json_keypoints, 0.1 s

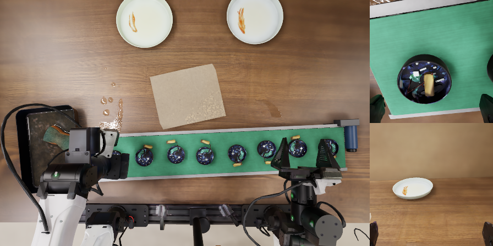R 246 -265 185, 100 -4 -5, -4 -100 -1, 94. L 181 251 77, -2 0 -100, -8 -100 0, 82. Camera 288 32 749, 1 0 -100, 0 -100 0
{"right": {"points": [126.1, -260.0, 191.2, 248.2, -208.0, 186.3, 243.4, -321.9, 184.7]}, "left": {"points": [183.2, 251.6, 196.8, 177.1, 200.8, 77.0, 185.6, 302.2, 76.7]}}

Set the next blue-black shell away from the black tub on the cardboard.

{"right": {"points": [126.1, -260.0, 191.3, 248.2, -208.0, 186.4, 243.4, -321.9, 184.7]}, "left": {"points": [189.6, 198.3, 222.3, 188.1, 146.5, 102.4, 197.2, 249.1, 102.2]}}
